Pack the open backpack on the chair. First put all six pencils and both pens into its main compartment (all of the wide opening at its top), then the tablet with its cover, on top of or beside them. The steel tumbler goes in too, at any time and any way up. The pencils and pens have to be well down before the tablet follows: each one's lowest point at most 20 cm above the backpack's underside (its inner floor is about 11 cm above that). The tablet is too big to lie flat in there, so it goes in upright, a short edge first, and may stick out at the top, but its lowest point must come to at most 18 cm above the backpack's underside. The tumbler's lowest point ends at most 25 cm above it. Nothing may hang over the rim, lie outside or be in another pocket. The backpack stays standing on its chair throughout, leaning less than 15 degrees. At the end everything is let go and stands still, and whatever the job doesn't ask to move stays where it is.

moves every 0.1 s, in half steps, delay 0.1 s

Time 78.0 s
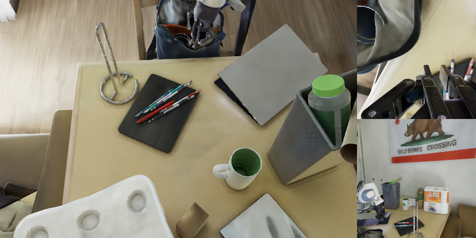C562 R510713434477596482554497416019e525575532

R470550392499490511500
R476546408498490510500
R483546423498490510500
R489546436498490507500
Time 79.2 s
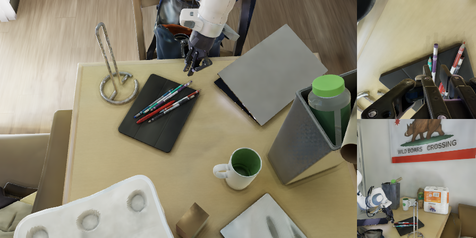C562 R504723414471592476560498420019e529588516

R490520475499492508500
R491518479499492506500
R492516481499494506500
R492516484499494506500
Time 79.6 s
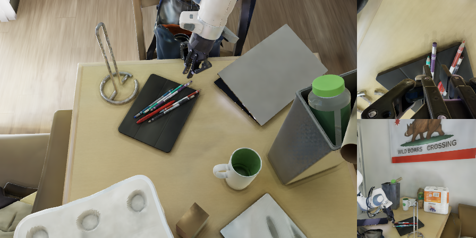C562 R504724413470592475561498421019e530590515

R492514484499494506500
R493512488
R496506493
R497502497
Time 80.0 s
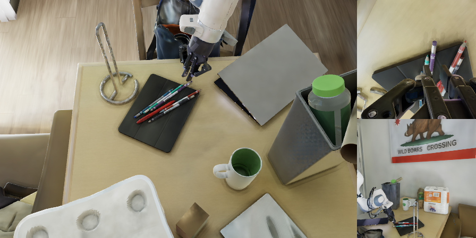C562 R503726411468591474564500423019e530592513

hold
R501496502
R500496503
R501496504
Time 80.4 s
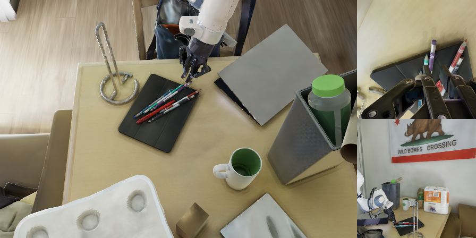C562 R503726410468591474564500423019e531593513

R503498503
R503498503
R504498505
R504498505
R504498505
R516508513
R526518522
R532522526
R526530522
R516532516
